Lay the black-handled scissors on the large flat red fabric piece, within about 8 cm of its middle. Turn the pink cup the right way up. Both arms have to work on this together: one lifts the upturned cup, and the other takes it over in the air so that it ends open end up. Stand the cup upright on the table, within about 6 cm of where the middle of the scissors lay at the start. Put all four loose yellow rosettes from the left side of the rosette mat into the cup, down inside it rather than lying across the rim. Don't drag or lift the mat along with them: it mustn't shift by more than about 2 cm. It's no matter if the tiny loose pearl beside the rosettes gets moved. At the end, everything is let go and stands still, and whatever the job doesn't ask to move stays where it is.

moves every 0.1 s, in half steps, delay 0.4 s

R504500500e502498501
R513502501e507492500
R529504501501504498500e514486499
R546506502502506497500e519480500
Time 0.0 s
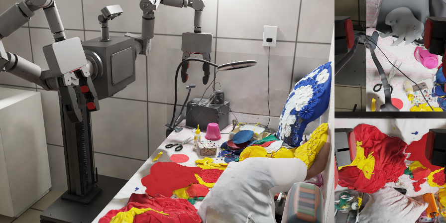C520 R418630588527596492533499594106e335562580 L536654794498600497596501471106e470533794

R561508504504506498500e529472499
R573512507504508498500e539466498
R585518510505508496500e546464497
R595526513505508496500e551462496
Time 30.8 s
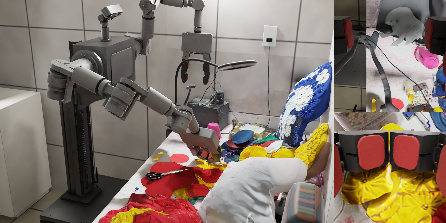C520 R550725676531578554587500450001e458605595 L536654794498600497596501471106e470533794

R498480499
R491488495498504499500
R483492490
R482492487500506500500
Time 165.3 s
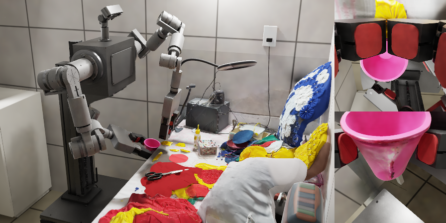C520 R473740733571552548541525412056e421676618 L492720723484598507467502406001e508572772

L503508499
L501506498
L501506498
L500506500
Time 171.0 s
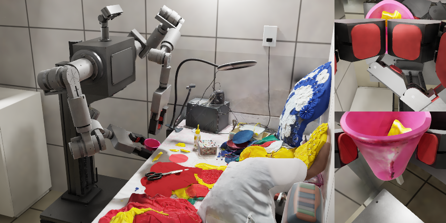C520 R473740733571552548541525412056e421676618 L477715730484598508466502406000e507566776

L500500500500500500506
L500500500500500500510
L500500500500500500509
L500500500500500500495
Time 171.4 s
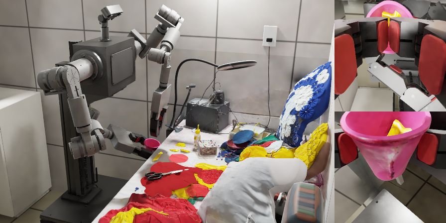C520 R473740733571552548541525412056e421676618 L477715730484598508466502406010e506565776

hold
hold
hold
hold
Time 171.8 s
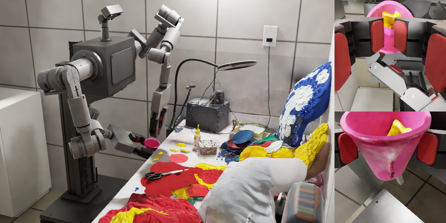C520 R473740733571552548541525412056e421676618 L477715730484598508466502406019e506565776

hold
hold
hold
L500500500500500500507
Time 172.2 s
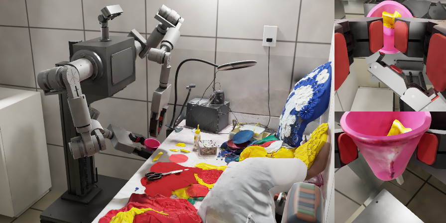C520 R473740733571552548541525412056e421676618 L477715730484598508466502406014e506565776

L500500500500500500507
L500500500500500500509
L500500500500500500509
L499500502500500500509
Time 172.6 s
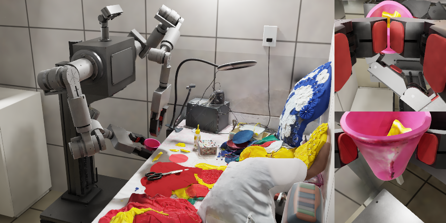C520 R473740733571552548541525412056e421676618 L477715730484598508466502406005e506565776

L500500500500500500495
L501500498500500500494
L500500500500500500496
hold
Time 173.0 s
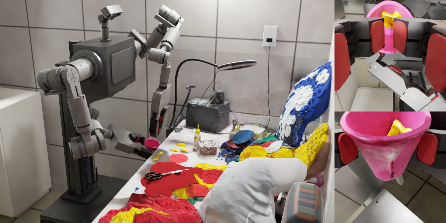C520 R473740733571552548541525412056e421676618 L477715730484598508466502406018e506565776

hold
hold
L500500500500500500507
hold
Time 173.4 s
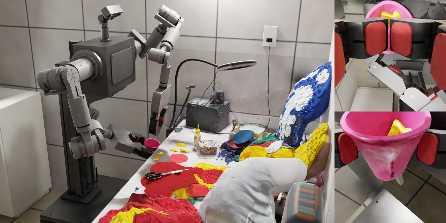C520 R473740733571552548541525412056e421676618 L477715730484598508466502406002e506565776

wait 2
L506498487497500501500e503504499
L526496457495500501500e509518496
L552494426492498505500e515536490
L573494413490498505500e519548488
L583498424490500505500e519550488
L575500445493500503500e514544488
L549500469496498502500e510530492
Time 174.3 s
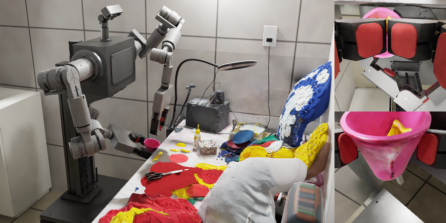C520 R473740733571552548541525412056e421676618 L481714724483598505466499406002e507568775

L520500491e504512498
hold
hold
hold
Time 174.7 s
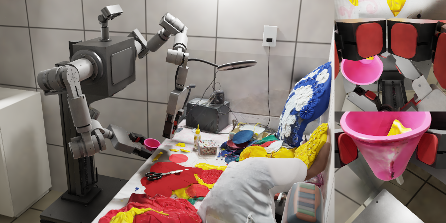C520 R473740733571552548541525412056e421676618 L497713709481598498467491406002e511576773

hold
L507510497
L511518493
L514520492
L513518494
L510516495
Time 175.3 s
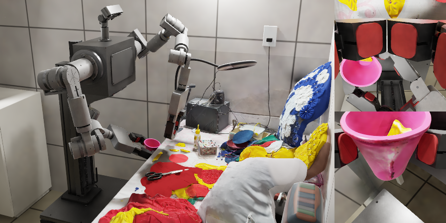C520 R473740733571552548541525412056e421676618 L498714708480598497468491406002e511578773

L509514494
L508512495
L507512497
L507512497
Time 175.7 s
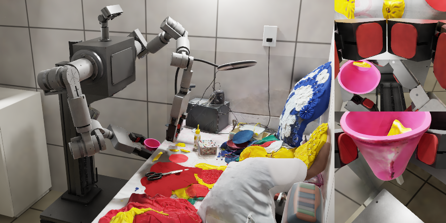C520 R473740733571552548541525412056e421676618 L501717707480598497468491406002e512582771

L507512497
L507510497
L504508498
L503508499
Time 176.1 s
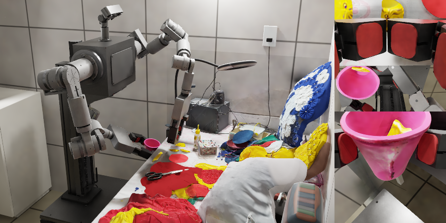C520 R473740733571552548541525412056e421676618 L502719705479598497468491406002e512584770

L502508501
L501506498
L501506498
L500506500
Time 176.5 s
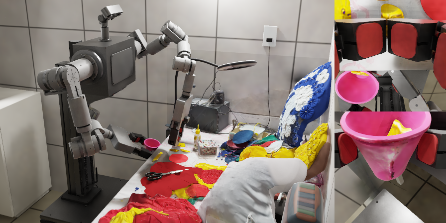C520 R473740733571552548541525412056e421676618 L503721705479598498468491406002e512587769

L500506500
L500506500e507512504
L500506500e507514504
L501504498
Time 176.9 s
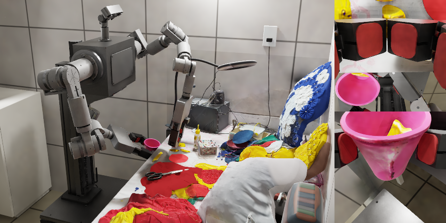C520 R473740733571552548541525412056e421676618 L504723705479598498468491406002e512588769

L500504500
L500506500
L500506500
L500504500
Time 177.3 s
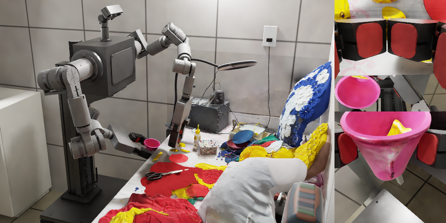C520 R473740733571552548541525412056e421676618 L504724705480598498467491406002e513589769

L500504500
L500506500
L501504498
hold
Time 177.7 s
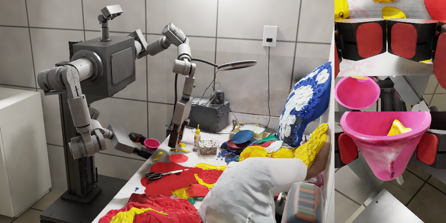C520 R473740733571552548541525412056e421676618 L503725705479598498467491406002e513590769

hold
hold
hold
L500502500
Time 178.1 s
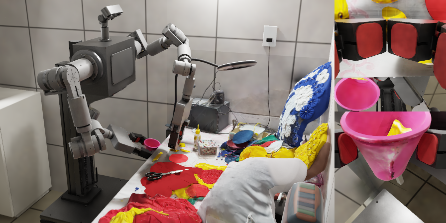C520 R473740733571552548541525412056e421676618 L503726705479598498467491406002e513591769

L500504500
hold
hold
hold
hold
L500502500
L500504500
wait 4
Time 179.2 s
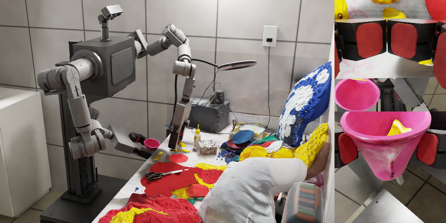C520 R473740733571552548541525412056e421676618 L504726705479598498467491406002e513591769

L500502500
L500506500
L502504501
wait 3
L493500508501502498500
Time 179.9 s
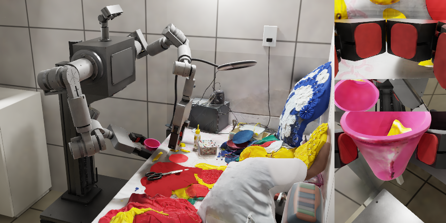C520 R473740733571552548541525412056e421676618 L503727705479598498468491406001e513591769

L488500516504502498500
L487500518
L486502520503500499500
L486502520504500498500
L486500520
L488500521503500499500
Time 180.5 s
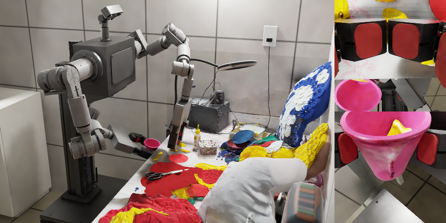C520 R473740733571552548541525412056e421676618 L502727707481598499466492406001e513589769

L489500519e503498507
L490500520504500498500
L489502522
L491500523
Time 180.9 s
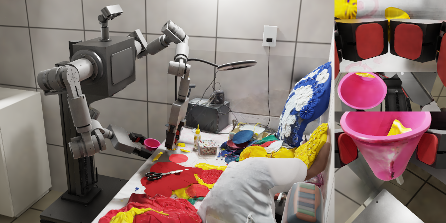C520 R473740733571552548541525412056e421676618 L499727711482598501466495406001e512586770

L494500522503500499500
L494500522
L491500523
L491500523503500499500
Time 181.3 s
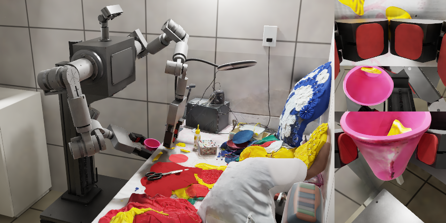C520 R473740733571552548541525412056e421676618 L497727715483598502466496406001e513585771

L492500521
L492500521503500499500
L492500521
L490500520503500499500
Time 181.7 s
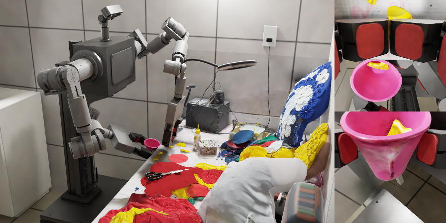C520 R473740733571552548541525412056e421676618 L496727719483599504466498406001e513582773

L486500520
L483500516
L483500513
L479500511
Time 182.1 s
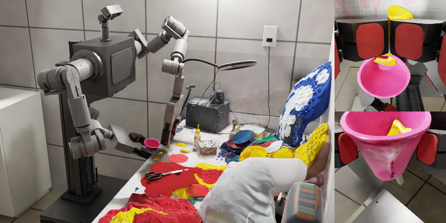C520 R473740733571552548541525412056e421676618 L494728723484599506466500406001e513580774

L478500510
L479500508
L479500508
L479500508
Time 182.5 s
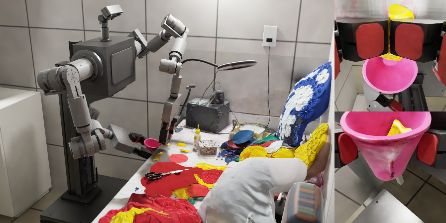C520 R473740733571552548541525412056e421676618 L491728727484598507466501406001e513578775

L477500507
L477502507
L479502508
L479502508
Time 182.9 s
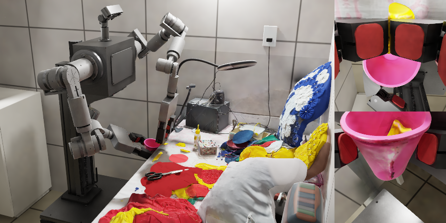C520 R473740733571552548541525412056e421676618 L487728729484598507466501406001e512576775

L477502507
L480502506
L480502506
L489488503
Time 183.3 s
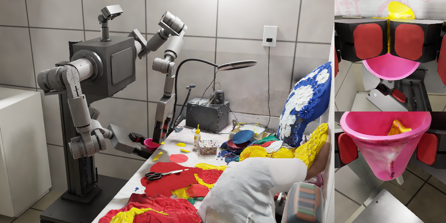C520 R473740733571552548541525412056e421676618 L482728731484599507466501406000e510574774

L497476501e503492511
L503472499e502490513
L503470499
L502470501
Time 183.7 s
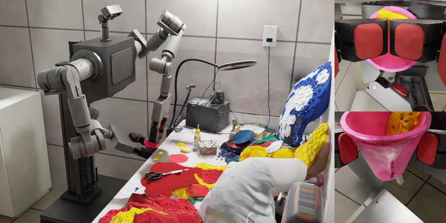C520 R473740733571552548541525412056e421676618 L477728732484598507466501406000e509573774

L503472499
L503472499
L501470498
L501472498e481472500
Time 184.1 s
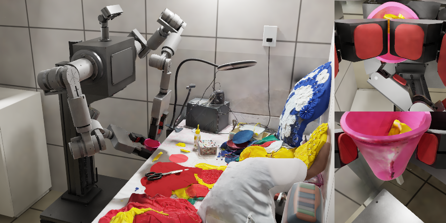C520 R473740733571552548541525412056e421676618 L477723732484598507466501406000e509570776

L502484501e483478497
L502496501
L500500500501500498514
L500500500501500498512
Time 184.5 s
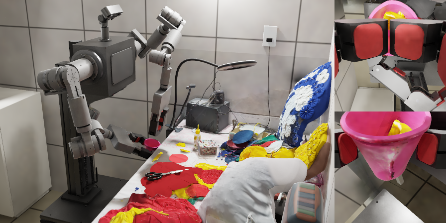C520 R473740733571552548541525412056e421676618 L477717732484598507466501406000e509567778

L500500500500500500507
L500500500500500500507
L500500500500500500507
L500500500500500500496
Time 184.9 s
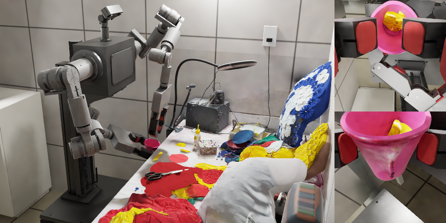C520 R473740733571552548541525412056e421676618 L478715732484598508466502406013e507564777

hold
hold
hold
hold
